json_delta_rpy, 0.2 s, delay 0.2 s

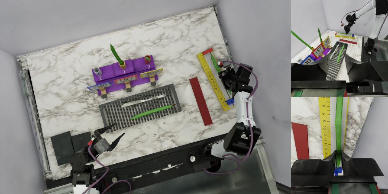R 354 -489 55, 51 1 -86, 23 -97 12, 17. L 245 96 298, 39 -92 0, -92 -39 0, 49. Camera 236 -21 1342, 11 -3 -99, -27 -96 0

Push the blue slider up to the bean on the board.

{"right": {"position": {"x": -0.7, "y": -0.2, "z": -1.4}, "rotation": {"roll": -0.1, "pitch": 0.1, "yaw": -0.1}, "grip": 0.36}, "left": {"grip": 0.56}}
